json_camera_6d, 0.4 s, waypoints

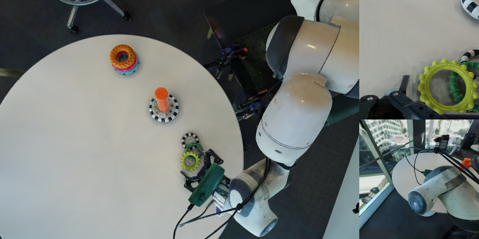R 34 142 1037, -60 -43 68, 57 -82 -2, 88. Camera 1066, 0 -20 -98
{"arm": {"position": [0.034, 0.142, 1.037], "rotation": [-0.567, -0.370, -0.736, 0.569, -0.822, -0.024], "gripper": 0.088}}

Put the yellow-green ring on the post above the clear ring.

{"arm": {"position": [0.034, 0.142, 1.038], "rotation": [-0.569, -0.368, -0.735, 0.566, -0.824, -0.025], "gripper": 0.043}}
